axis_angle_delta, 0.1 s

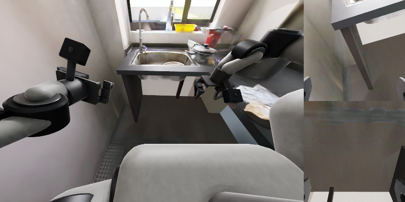R 348 -184 15, 2 4 -100, 0 100 4, 89. L 325 249 114, 93 -6 -36, -17 -95 -28, 89. Base. Camera 65 61 282, 70 0 -72, 0 -100 0

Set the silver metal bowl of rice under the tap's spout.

right position: 0.1 0.0 0.0; rotation: -0.23 0.09 -0.97 0.7; gripper: 4.9
